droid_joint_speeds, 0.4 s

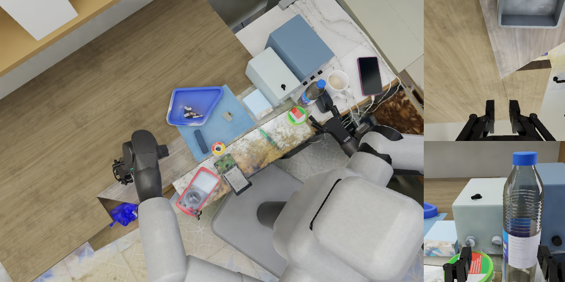R joints -83 31 -3 -114 1 -61 -48, 125 -367 84, 95 -31 0, -31 -95 -1, 72. L joints -104 11 132 -61 -9 18 -72, 582 208 108, 26 43 -87, -86 51 0, 17. Camera 288 112 1173, 9 -16 -98, -84 -54 1

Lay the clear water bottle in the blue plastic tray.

[0.00, 0.02, 0.04, 0.03, 0.05, -0.02, -0.03, 0.00, 0.00, 0.01, 0.00, 0.00, 0.00, -0.01, 0.00, 0.77]
